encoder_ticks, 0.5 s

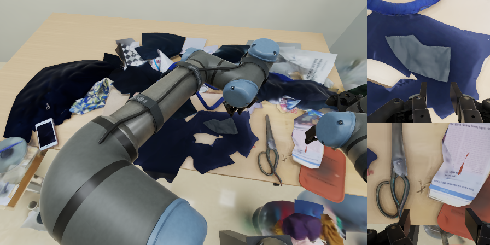R joints -99 -82 -121 -67 90 -2, 373 -494 177, 0 0 -100, -13 -99 0, 68. L joints -125 -127 -67 -76 90 -50, 528 -229 151, 0 -1 -100, 25 -97 0, 32. Camera 153 -4 760, 48 -1 -88, -3 -100 -1
925,1119,668,1283,3076,2030,68,627,598,1288,1186,3073,1477,32

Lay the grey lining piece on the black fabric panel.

done
